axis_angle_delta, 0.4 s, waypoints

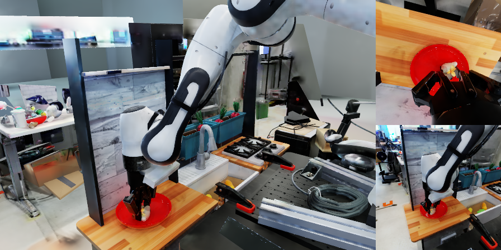R 596 200 129, -1 -1 -100, -27 96 0, 39. Camera 34 590 635, 65 -70 -30, -73 -68 0

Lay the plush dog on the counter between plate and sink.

position: 0.1 0.0 4.4; rotation: 0.46 -0.39 -0.80 0.5; gripper: 0.0
